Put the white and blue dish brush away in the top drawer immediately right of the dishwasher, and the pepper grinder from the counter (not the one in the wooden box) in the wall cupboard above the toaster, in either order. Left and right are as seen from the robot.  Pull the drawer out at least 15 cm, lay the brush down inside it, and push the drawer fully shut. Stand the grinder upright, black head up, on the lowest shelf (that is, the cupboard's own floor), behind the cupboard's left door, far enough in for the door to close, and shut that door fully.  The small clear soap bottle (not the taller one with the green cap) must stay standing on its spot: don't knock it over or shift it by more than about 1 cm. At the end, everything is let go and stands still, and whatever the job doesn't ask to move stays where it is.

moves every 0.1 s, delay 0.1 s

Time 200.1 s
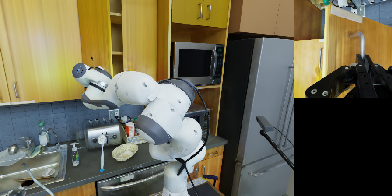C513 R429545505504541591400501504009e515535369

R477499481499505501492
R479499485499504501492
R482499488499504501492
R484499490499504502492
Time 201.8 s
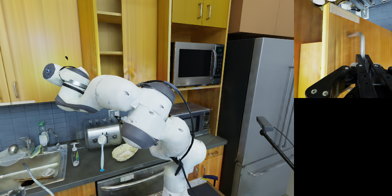C513 R415545495517541589402500519009e503539371

R499499501
hold
hold
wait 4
R500499501500500500524
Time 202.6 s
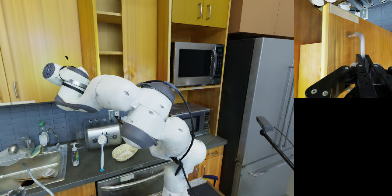C513 R415545495517542589402500518009e503539371

R500499501500500500524
R500499501500500500524
R502498500500501499512
R503498497
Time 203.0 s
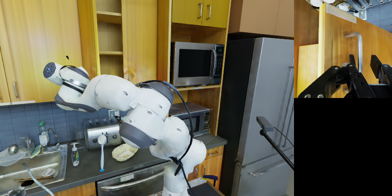C513 R414545496516543589402499518033e502539371

R503498495
R504499495
R504500496
R505500498
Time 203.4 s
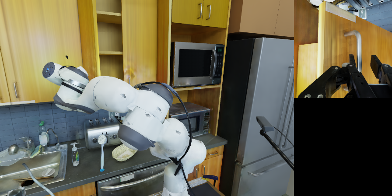C513 R414545495516542589402499518033e501540371

R505501500
R503501501
R502502486
R500503471
